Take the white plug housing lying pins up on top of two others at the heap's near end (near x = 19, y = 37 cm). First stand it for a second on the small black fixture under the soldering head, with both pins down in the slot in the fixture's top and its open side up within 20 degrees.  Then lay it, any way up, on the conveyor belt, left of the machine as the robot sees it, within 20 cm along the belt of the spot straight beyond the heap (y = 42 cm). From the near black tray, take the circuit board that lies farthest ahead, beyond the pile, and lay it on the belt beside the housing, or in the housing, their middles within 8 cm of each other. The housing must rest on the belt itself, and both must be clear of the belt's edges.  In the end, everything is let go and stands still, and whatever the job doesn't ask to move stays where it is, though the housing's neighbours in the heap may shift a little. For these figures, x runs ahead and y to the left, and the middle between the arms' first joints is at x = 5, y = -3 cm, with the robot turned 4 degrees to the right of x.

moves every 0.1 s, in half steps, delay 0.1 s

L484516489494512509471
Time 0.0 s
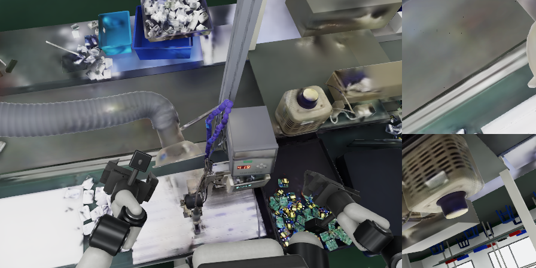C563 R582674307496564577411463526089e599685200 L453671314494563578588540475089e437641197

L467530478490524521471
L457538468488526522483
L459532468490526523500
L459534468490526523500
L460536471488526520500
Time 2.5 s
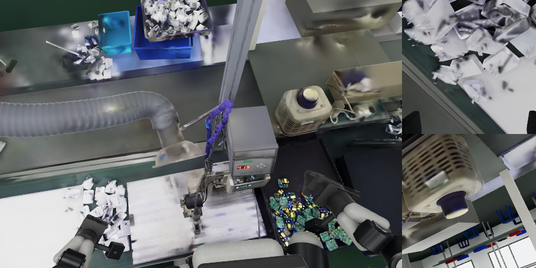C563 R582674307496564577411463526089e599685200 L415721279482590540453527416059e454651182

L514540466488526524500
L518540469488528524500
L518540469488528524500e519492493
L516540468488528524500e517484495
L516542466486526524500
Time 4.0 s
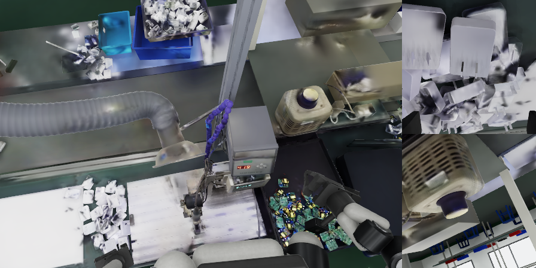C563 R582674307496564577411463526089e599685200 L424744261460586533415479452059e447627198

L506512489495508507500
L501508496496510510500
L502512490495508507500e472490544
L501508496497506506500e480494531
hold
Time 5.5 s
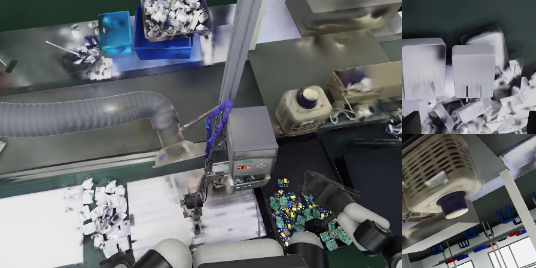C563 R582674307496564577411463526089e599685200 L426748258458585532413472459059e439624209

L493516505500500500491
L492520509502500498495
L497520508e462508554
L493522503e463508559
L496526497
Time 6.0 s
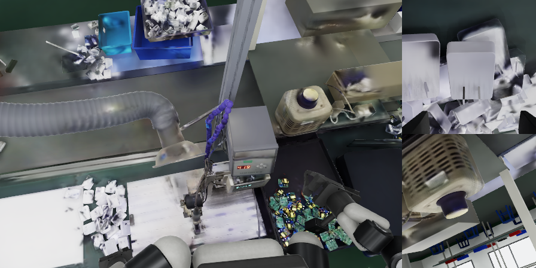C563 R582674307496564577411463526089e599685200 L423750261457584534413472459049e434626215

L496524497
L494522501500498500500
L493520503e476516543
L498520500e479514541
L501518494
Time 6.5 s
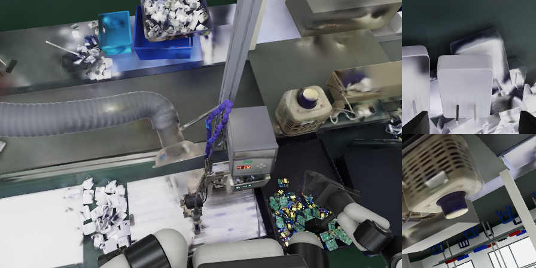C563 R582674307496564577411463526089e599685200 L419755262456583534414471459049e428629225

L505516493
L498514502
L494516501
L496510501
L500504498e493504517
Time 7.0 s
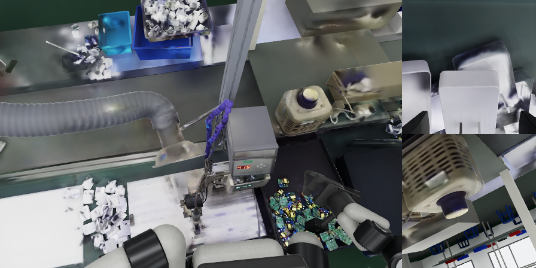C563 R582674307496564577411463526089e599685200 L419758262457584534413472459049e425632229

Le496502513
L506502487
L503502480
L501500494
hold
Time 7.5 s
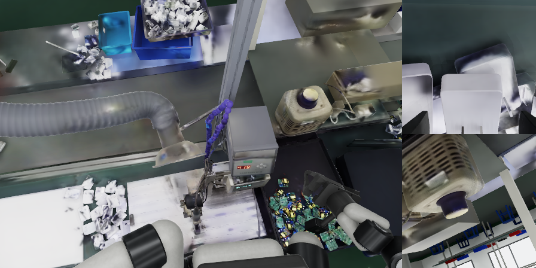C563 R582674307496564577411463526089e599685200 L419759262457584534413472459049e424633232

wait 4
L500506502502500500500
L498512502504498503500
L498512502
L500514502
L497514504
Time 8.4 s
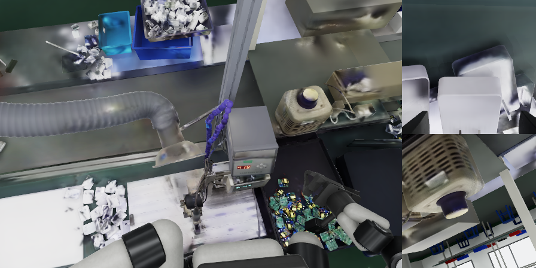C563 R582674307496564577411463526089e599685200 L418760263455583534414471458049e423634233

L498512502
L495512505
L493514507
L495514505500500500494
L497512506500500498494
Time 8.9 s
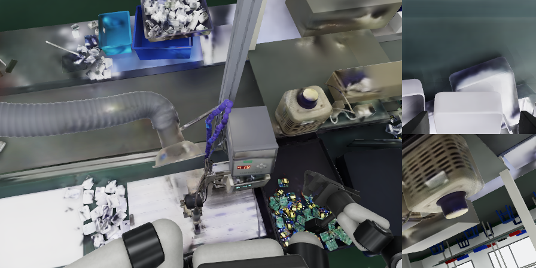C563 R582674307496564577411463526089e599685200 L417763263455583534414471458049e422637235

L498508502500500500495
L500504502
L504502503500502498460
L502502502500500498460
L502502502500500500464
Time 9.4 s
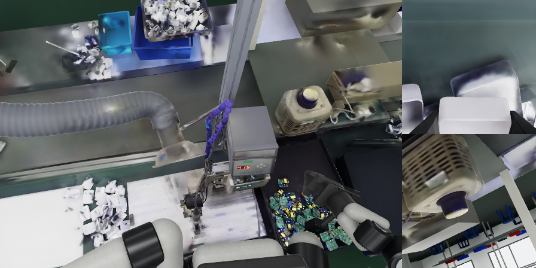C563 R582674307496564577411463526089e599685200 L417764263455583534414471457037e421638236

L502502502500500500464
L502502500500502498464
L500500500500500500490
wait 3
L508478499498498498490
L516458501497496493490
L512444510496490487490
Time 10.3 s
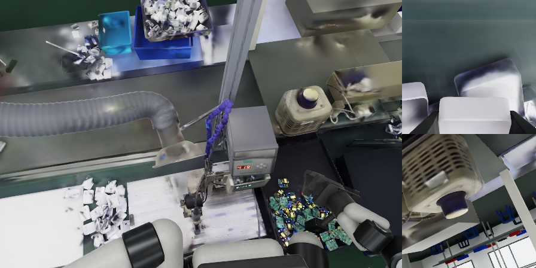C563 R582674307496564577411463526089e599685200 L418762264457584533414472458037e423636234

L504442515495486483490
L500440526494482477490
L501442527491480472490
L503448527489478470490
L507452528491478470490
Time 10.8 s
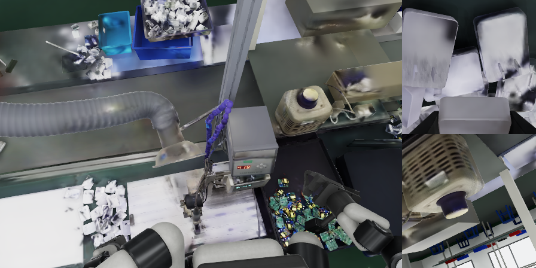C563 R582674307496564577411463526089e599685200 L421750268472594520416486448037e431623224

L512464526491480468490
L514474525489480468490
L512486524489480470490
L516496525489480470490e477520518
L520502526487480467490e474526524
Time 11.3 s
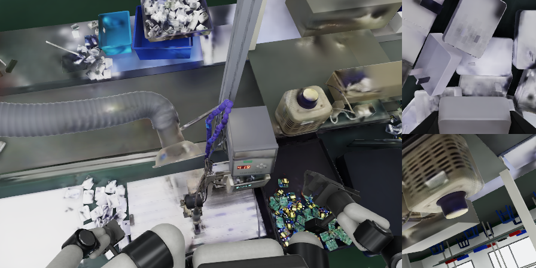C563 R582674307496564577411463526089e599685200 L424743275496600508426502433037e431621225

L517500531489482468490
L517498533489482470490
L518500527487482469490
L519504520485482467490
L519504521487480467490
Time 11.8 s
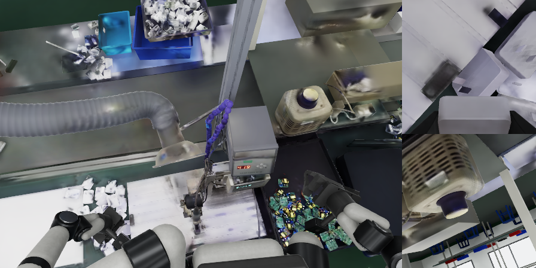C563 R582674307496564577411463526089e599685200 L428742282524597500441514420037e424627232

L519504521487480469490
L518504523487482469490
L518504523487482467490
L519504521487482467490
L521504522485482467490
